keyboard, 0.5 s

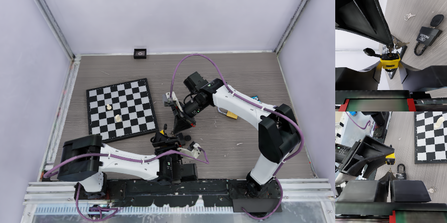R 7 792 369, -76 53 -38, -24 31 92, 3. L -45 814 343, 3 32 95, 31 90 -31, 45. Camera 953, -2 87 49, 100 3 0

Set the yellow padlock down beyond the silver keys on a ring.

R> a9 f2 s4 x3 L> d2 r1 s1 x45
